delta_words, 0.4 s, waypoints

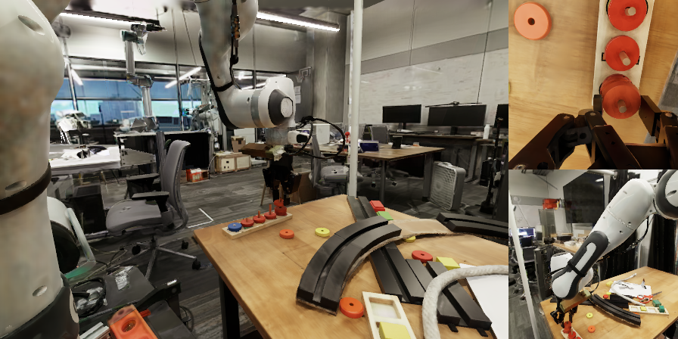R 74 248 718, 0 100 -1, -63 1 77, 37. Camera 305, -1 21 98, 100 3 0

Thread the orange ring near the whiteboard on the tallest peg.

R down 9 away 1 tipaway 0 open 10
